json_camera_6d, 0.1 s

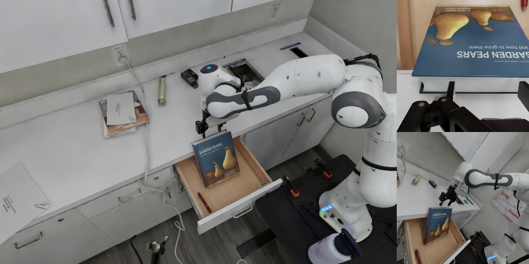R 62 9 1110, 7 70 71, -89 36 -27, 79. Camera 983, 0 -59 -80
{"arm": {"position": [0.062, 0.009, 1.110], "rotation": [0.446, 0.618, -0.648, -0.893, 0.362, -0.269], "gripper": 0.079}}

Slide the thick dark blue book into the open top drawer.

{"arm": {"position": [0.062, 0.009, 1.111], "rotation": [0.298, 0.675, -0.675, -0.953, 0.250, -0.170], "gripper": 0.079}}
